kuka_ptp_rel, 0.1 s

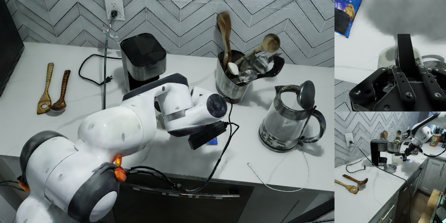R joints 9 0 -40 -126 43 130 -102, 536 -205 99, 40 35 -85, -67 74 -1, 27. Camera -186 -279 1090, 61 10 -79, 16 -99 0

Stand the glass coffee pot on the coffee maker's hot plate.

PTP_REL {A1 -0.12, A2 -0.04, A3 0.12, A4 -0.05, A5 0.17, A6 0.02, A7 0.13}
GRIP(0.3)
